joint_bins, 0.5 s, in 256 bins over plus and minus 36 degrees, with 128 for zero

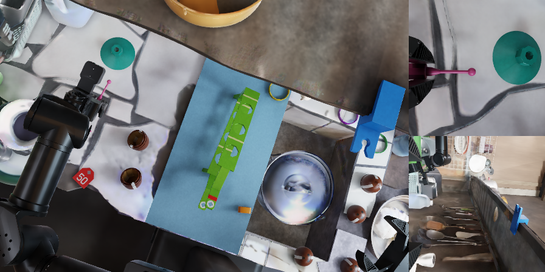R joints 30 -15 -30 -140 -47 12 71, 280 -180 565, 35 89 31, 92 -38 5, 94. L joints 7 68 12 -96 49 70 -18, 391 560 242, 34 -2 -94, -13 -99 -2, 22. Camera 217 299 1380, 16 -7 -98, 33 -94 12

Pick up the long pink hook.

128 128 128 128 128 128 128 255 90 105 103 89 135 91 102 0
